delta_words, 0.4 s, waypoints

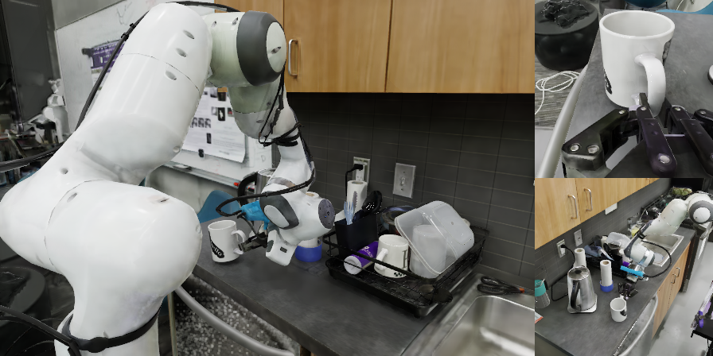R -72 457 961, -61 51 60, 69 -2 72, 17. Camera 520, 0 25 97, 100 1 0

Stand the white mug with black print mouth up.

R right 3 down 14 away 8 cw 1 close 17
